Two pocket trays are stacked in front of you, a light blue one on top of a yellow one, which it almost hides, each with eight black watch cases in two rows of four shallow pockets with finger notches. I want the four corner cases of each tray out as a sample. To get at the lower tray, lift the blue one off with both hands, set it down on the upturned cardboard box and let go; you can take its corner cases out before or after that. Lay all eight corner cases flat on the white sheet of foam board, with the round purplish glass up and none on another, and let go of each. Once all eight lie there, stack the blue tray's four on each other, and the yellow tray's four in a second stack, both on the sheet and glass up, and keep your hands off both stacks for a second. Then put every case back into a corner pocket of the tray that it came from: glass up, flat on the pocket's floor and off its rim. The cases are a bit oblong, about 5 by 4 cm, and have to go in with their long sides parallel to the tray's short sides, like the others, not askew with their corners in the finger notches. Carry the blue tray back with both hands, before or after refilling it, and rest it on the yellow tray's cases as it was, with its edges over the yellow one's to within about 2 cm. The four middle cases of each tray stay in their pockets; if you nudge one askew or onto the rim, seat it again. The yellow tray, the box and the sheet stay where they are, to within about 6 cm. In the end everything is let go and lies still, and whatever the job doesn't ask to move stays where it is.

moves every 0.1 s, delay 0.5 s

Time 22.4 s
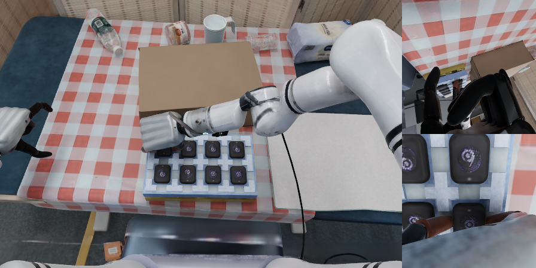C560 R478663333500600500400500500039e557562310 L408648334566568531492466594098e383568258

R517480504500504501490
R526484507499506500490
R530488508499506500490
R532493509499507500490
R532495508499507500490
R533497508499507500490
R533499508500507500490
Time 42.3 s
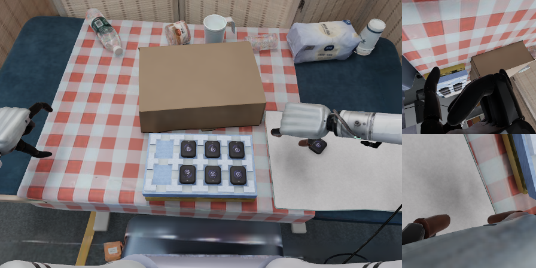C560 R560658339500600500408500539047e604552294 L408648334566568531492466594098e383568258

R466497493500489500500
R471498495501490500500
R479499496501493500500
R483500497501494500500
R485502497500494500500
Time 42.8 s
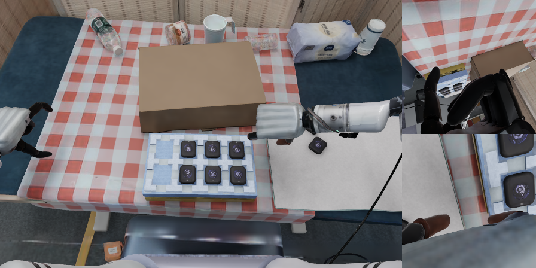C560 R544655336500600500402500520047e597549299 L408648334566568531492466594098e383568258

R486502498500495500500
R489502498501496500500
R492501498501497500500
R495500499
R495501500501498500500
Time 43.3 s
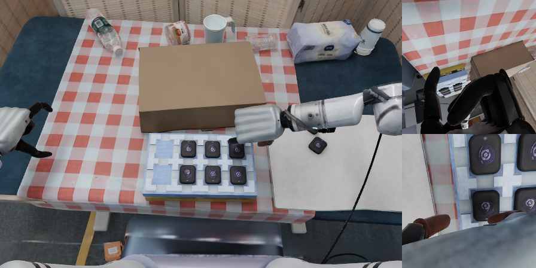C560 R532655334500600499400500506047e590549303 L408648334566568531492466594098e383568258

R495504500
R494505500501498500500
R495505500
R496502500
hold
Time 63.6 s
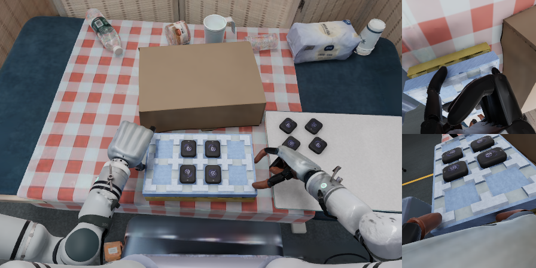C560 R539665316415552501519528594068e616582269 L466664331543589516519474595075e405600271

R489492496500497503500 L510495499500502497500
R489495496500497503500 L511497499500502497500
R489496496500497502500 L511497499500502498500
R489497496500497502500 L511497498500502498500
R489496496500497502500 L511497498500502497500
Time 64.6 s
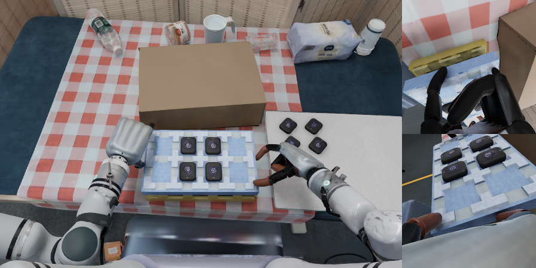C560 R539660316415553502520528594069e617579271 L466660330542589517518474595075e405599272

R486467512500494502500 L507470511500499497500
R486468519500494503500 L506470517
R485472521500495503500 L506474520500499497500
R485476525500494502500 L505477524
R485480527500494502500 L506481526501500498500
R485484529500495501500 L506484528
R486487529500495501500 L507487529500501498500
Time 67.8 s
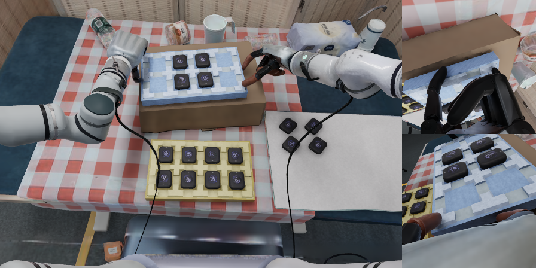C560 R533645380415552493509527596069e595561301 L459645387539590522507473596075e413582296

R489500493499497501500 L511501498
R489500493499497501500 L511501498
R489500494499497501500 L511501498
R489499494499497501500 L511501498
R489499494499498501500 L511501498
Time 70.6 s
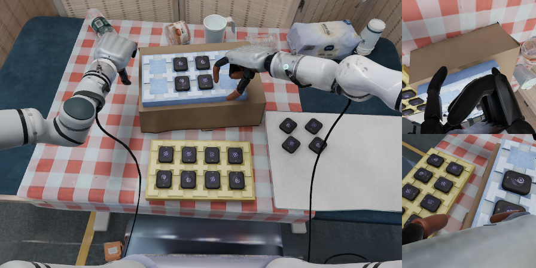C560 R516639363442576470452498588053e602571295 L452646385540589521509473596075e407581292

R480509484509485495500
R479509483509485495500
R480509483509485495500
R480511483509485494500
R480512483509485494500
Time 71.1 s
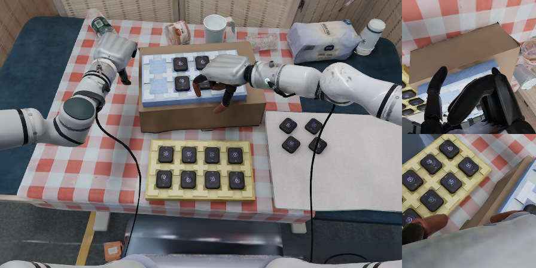C560 R506643355459586470430491570053e598578295 L452646385540589521509473596074e407581292

R480513483509484494500
R480514482509484495500
R480514483509485495500
R480516483509485495500
R480518483509485494500
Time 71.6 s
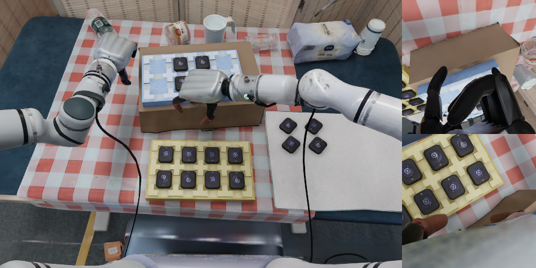C560 R496648347476594477412489547053e592584296 L452646385540589521509473596074e407581292

R482518484507487495500
R488513489505491496500
R492512492503494497500
R493512494504494498500
R493512493503494498500
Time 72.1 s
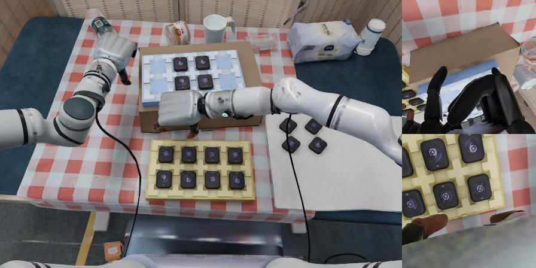C560 R486655339491599489402493519053e584589298 L452646385540589521509473596074e407581292

R494509495502496498500
R495507496502497499500
R497507497502498499500
R499508498
R499508499501499499500
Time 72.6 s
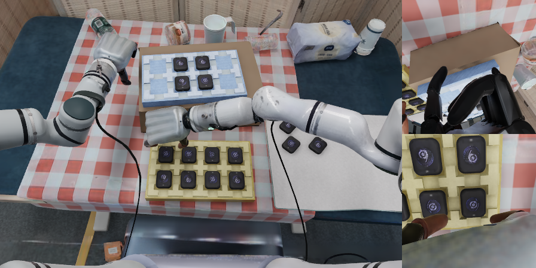C560 R480662335498600497400498504053e577592299 L452646385540589521509473596074e407581292

R499508499
R499506499500498500500
R499503499
Re500496503
Re500495504
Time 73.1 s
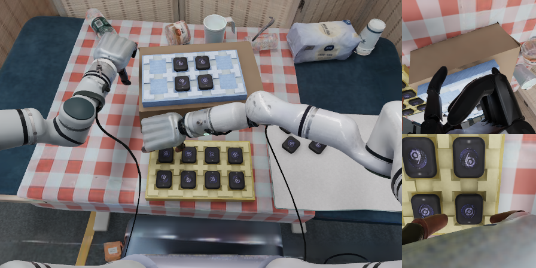C560 R479665333500600499400500500053e575593299 L452646385540589521509473596074e407581292

hold
hold
hold
hold
R500504500
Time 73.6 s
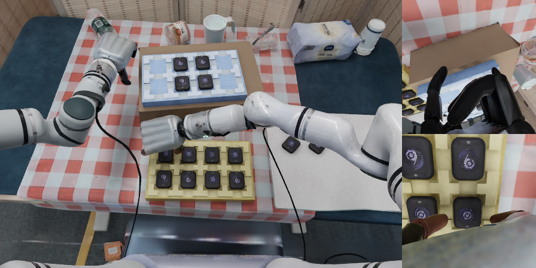C560 R478667333499600499400499498053e574594298 L452646385540589521509473596074e407581292

R500507500
R500508499
R500507499
R500505500
R500505499
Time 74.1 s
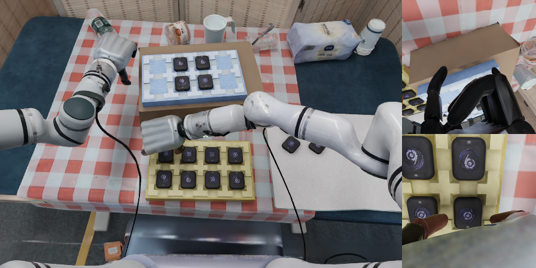C560 R478667333500600500400500498053e573594299 L452646385540589521509473596074e407581292

R500506500
R500504500500500500469e499498502
R500502500500500500469e500495503
R501500500500500500485
R501500500500500500486
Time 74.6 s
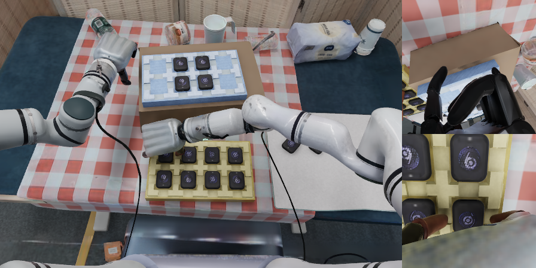C560 R478671333500600500400500498053e572596297 L452646385540589521509473596074e407581292

R500500500500500500486
hold
R502494500
R504489500
R513484501501503500490
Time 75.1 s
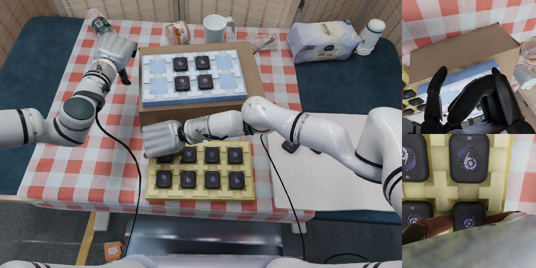C560 R478672333500600500400500498039e572596298 L452646385540589521509473596074e407581292

R521483500500505500490
R529487501501505499490
R532490501501505499490
R534493500501506500490
R534495500501507500490
R535497499500507500490
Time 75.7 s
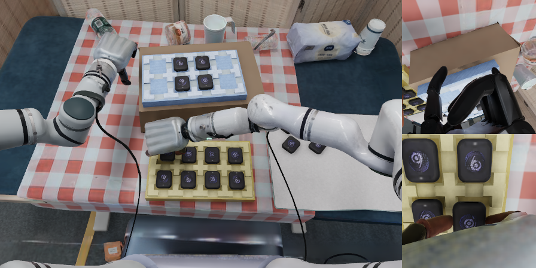C560 R481667332499600499400499501039e577592299 L452646385540589521509473596074e407581292

R535497500500506500490
R535499500500507500490
R534500500500507500490
R534500499500507500490
R534500499500507500490
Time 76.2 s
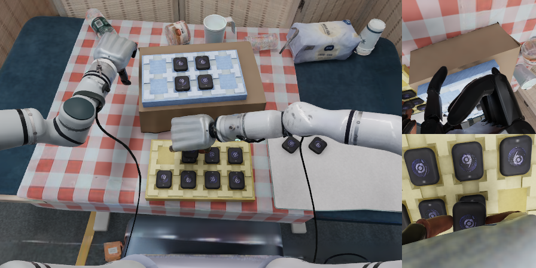C560 R498663332500600500401500512039e593585296 L452646385540589521509473596074e407581292

R534500500500507500490
R534501500500507500490
R534502500500507500490
R534502499500507500490
R534502499500507501490
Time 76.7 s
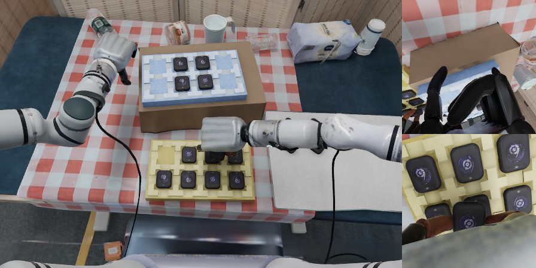C560 R516662331500600500403500524039e606583286 L452646385540589521509473596074e407581292

R534502499500507501490
R533503499499507501490
R533504500499507500490
R534505500499507500490
R534505500500507500490
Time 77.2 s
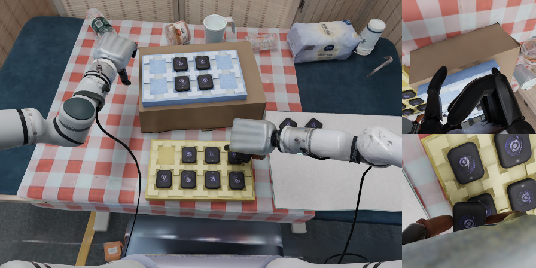C560 R533663331500600501407500536039e614584272 L452646385540589521509473596074e407581292

R534505500500508501490
R533505499499508501490
R533506499499507501490
R533506500500507500490
R533507499499508501490
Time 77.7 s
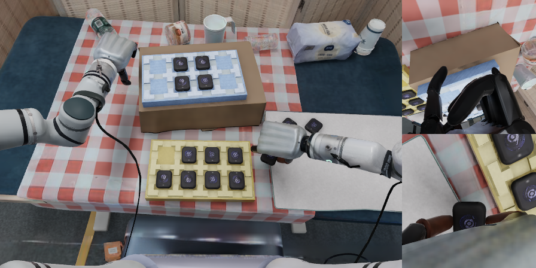C560 R551665330501600500411500546039e618587257 L452646385540589521509473596074e407581292

R533508500500507501490
R532509500500507501490
R527508499499506501490
R519505499499504500490
R515505500500503500490
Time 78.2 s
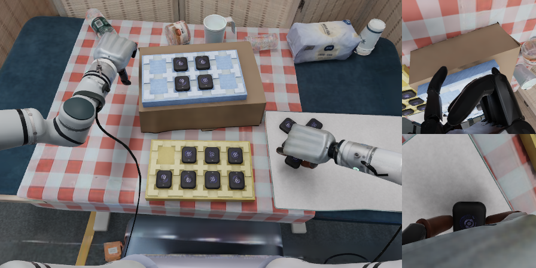C560 R568669329500600500418500557039e618589246 L452646385540589521509473596074e407581292

R514506500500503500490
R513506500500504501490
R509504500
R507504500
R504502500
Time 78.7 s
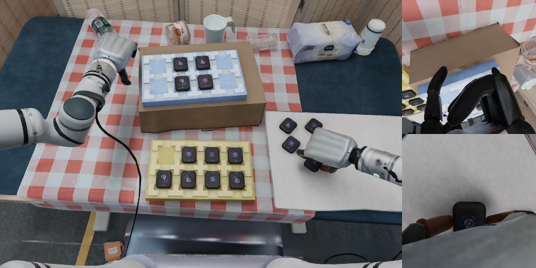C560 R581672328500600500423501564039e616591241 L452646385540589521509473596074e407581292

R503502501500501500490
R502503501
R504505501500502500490
R504505501
R502503501
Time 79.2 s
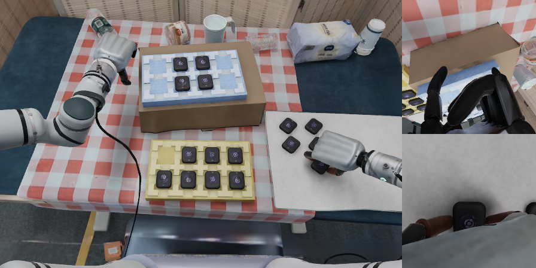C560 R587675328500600500425500567039e615593241 L452646385540589521509473596074e407581292

hold
hold
hold
hold
R500500501500500500520
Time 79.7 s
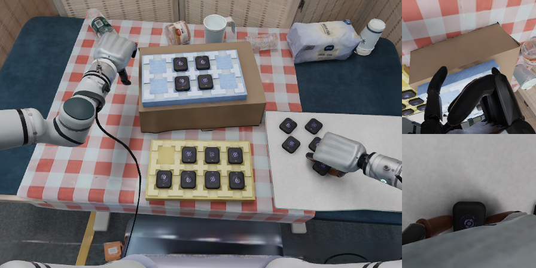C560 R589677328500600500427501568039e614594241 L452646385540589521509473596074e407581292

R500500500500500500520
R500499500500500500511
R500498500
R499492500
R499487499
R491482497500498500500
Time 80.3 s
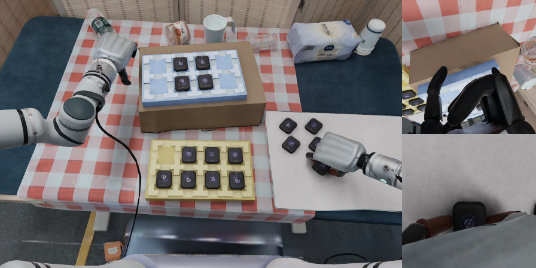C560 R588677328500600500427500568043e614594241 L452646385540589521509473596074e407581292

R485480496500496500500
R477482496500494499500
R473485495500494499500
R469488494501493499500
R468490494501493499500
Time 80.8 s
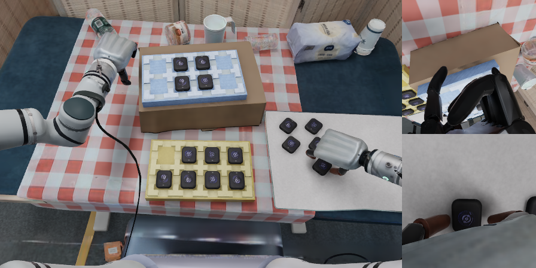C560 R587673328500600500427500568047e616592240 L452646385540589521509473596074e407581292

R467493494500493500500
R467494495500493500500
R467495495500493499500
R467496495500493499500
R467497494500492499500
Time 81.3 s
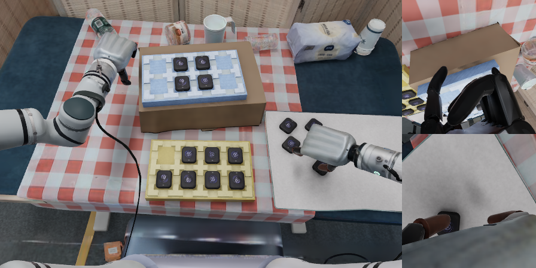C560 R574665326500600500421500561047e619586241 L452646385540589521509473596074e407581292

R467498494501492500500
R466498494501493500500
R466499494500493500500
R466499495500492499500
R467500495500493499500
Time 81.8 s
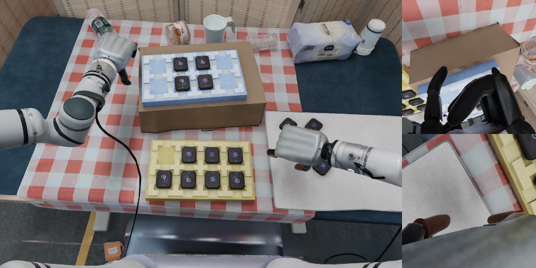C560 R557662324500600499414500551047e620584248 L452646385540589521509473596074e407581292

R467499495501493499500
R467500494501493500500
R467501495501492500500e485494535
R466502494500492500500
R467502494499494500500
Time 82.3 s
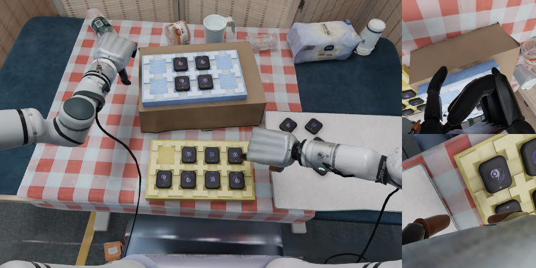C560 R539661322499600499408500540047e619581262 L452646385540589521509473596074e407581292

R467502494500494500500
R467503494500493500500
R467503494500493499500e468492533
R467503495500493499500e466492531
R466503497502492500500
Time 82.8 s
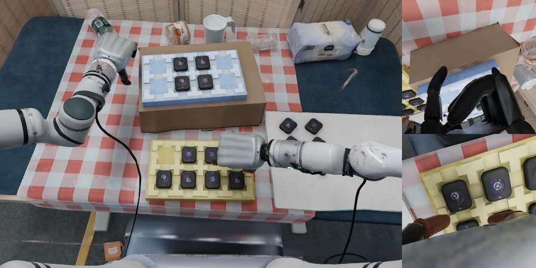C560 R522661320500600500404500528047e612578280 L452646385540589521509473596074e407581292

R467505496501493500500
R467504494500493500500
R468504494500494500500
R471504495500494500500
R479503497500496500500
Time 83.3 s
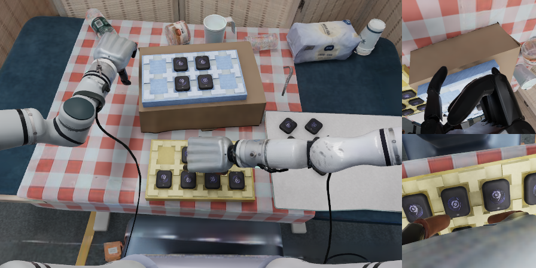C560 R504662318500600500401500516047e598575296 L452646385540589521509473596074e407581292

R484503498500497500500
R485503498500497500500
R486502498
R489502498500498500500
R492502499
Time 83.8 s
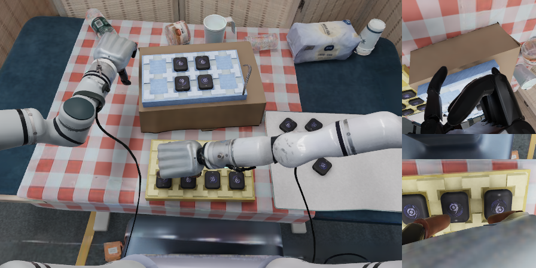C560 R488665316500600500400500505047e585578303 L452646385540589521509473596074e407581292

R496501500
R496501500500499500500
R494502499
R493502499500498500500
R494502499
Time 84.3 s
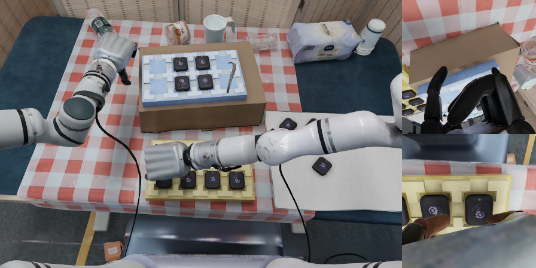C560 R482666315500600500400500501047e579580304 L452646385540589521509473596074e407581292

R496502500
R499501500
hold
hold
hold
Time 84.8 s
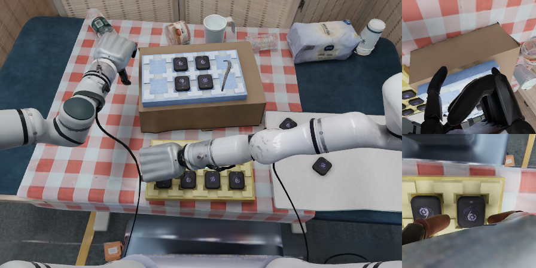C560 R479666315500600500400500499047e577582304 L452646385540589521509473596074e407581292

R500504500
R500507500
R500509500
R500508501
R500506501
R500505501
R500506501
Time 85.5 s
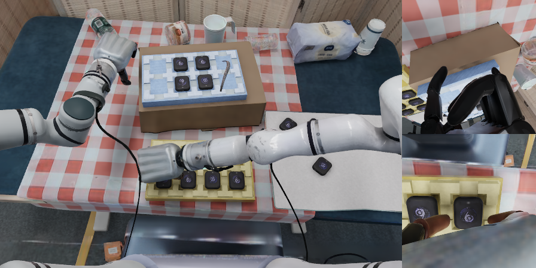C560 R478668315500600500400500498047e577584304 L452646385540589521509473596074e407581292

R501505500500500500470
R501502500500500500470
R500501500500500500485
R500501501500500500486
R500500501500500500486
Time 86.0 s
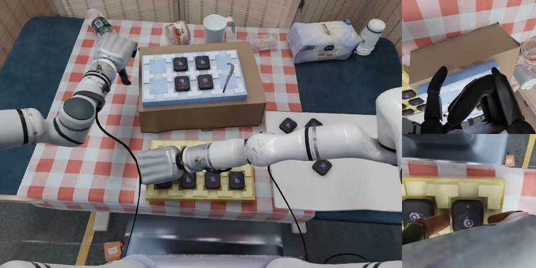C560 R478671315500600500400500498047e577588301 L452646385540589521509473596074e407581292

R501500501
hold
R502495500
R504489500500501500490
R512484500500503500490
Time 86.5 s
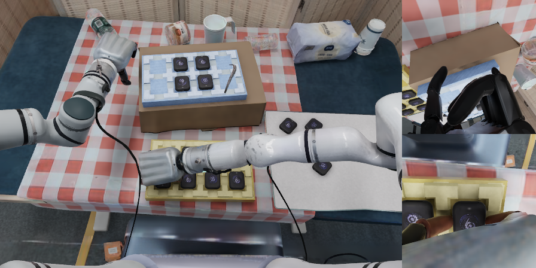C560 R478672315500600500400500498039e577589301 L452646385540589521509473596074e407581292

R520483500500504500490
R528486500500505500490
R532489499500506500490
R534493499500506499490
R534495499500506499490
R534497499500507500490
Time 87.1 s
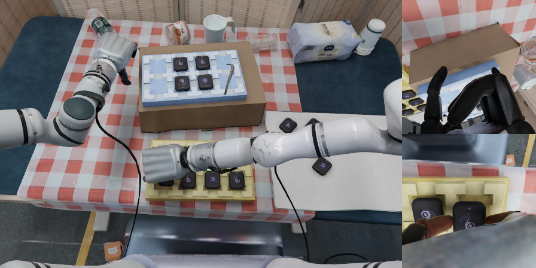C560 R482667315499600500400499501039e580582303 L452646385540589521509473596074e407581292

R535498499499507500490
R535499499499507500490
R535499500500507500490
R534499499500507500490e527496479
R533500500500507500490e526497477
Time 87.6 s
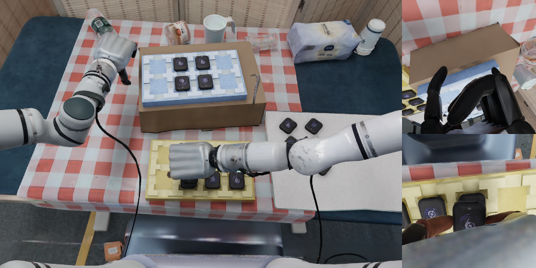C560 R498663315500600500401500512039e591573301 L452646385540589521509473596074e407581292

R534501500501506500490
R534502499500506500490
R534502500500506500490
R534502501501506500490e518494473
R535502501501506499490e510481490
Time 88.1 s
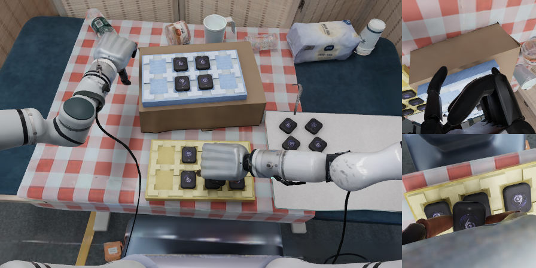C560 R515662314500600500403500525039e606572290 L452646385540589521509473596074e407581292

R535503502503505498490
R535504501501506499490
R536505500500506500490
R536505501501506499490
R535505501501506499490
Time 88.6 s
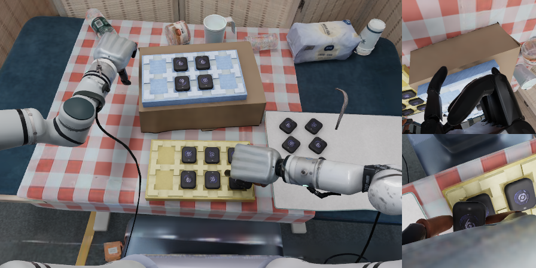C560 R533663313499600498407499537039e617572275 L452646385540589521509473596074e407581292

R534506500500507499490
R535506500501506499490
R535507500500507500490
R535507500500507500490
R535507500501506499490
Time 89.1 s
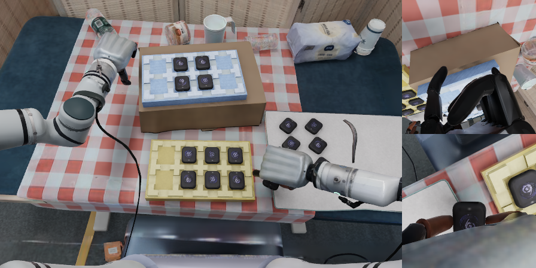C560 R550665313499600499412500547039e620564271 L452646385540589521509473596074e407581292

R535508500501506499490
R533509500500506500490
R528509500500505500490
R519507500500504499490
R515506499500503500490
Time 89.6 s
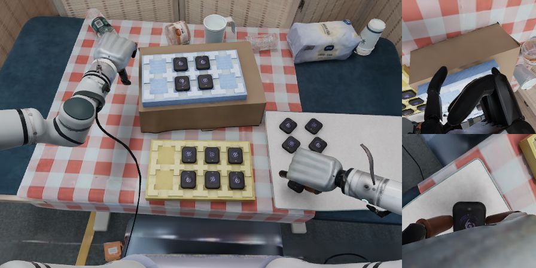C560 R567668312499600500418500557039e622562267 L452646385540589521509473596074e407581292

R514506500500503500490
R513507499
R509505499500502500490
R508504499
R504503500
